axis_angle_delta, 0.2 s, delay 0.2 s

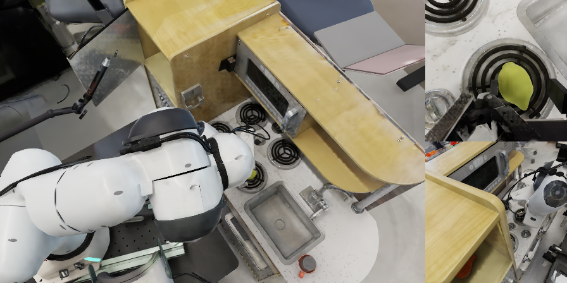R 550 -29 48, 42 -32 -85, -52 -85 6, 60. Camera 231 -318 1149, 23 38 -90, 86 -51 0

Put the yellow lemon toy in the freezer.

position: 0.6 0.2 -1.3; rotation: -0.56 -0.05 0.83 0.5; gripper: 6.1
